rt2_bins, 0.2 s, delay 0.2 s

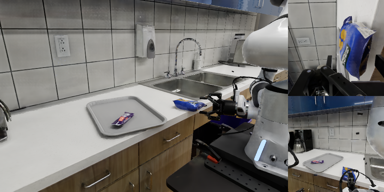R 373 -184 31, 93 37 -7, -7 -2 -100, 75. Camera -122 649 397, 71 -63 -32, -67 -75 0

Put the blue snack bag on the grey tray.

0 128 128 128 128 128 128 41
